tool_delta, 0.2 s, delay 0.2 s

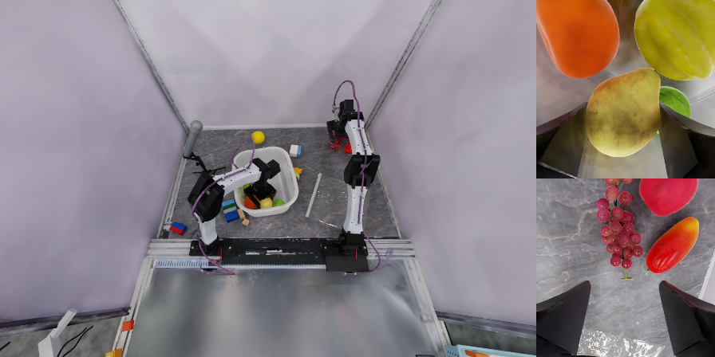R 360 831 714, 12 86 49, 98 -19 8, 77. L -48 885 365, -9 99 -7, 77 12 63, 68. Camera 957, -3 87 49, 100 3 0

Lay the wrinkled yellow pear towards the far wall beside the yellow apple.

R500500500500500500499 L540515422482509509459
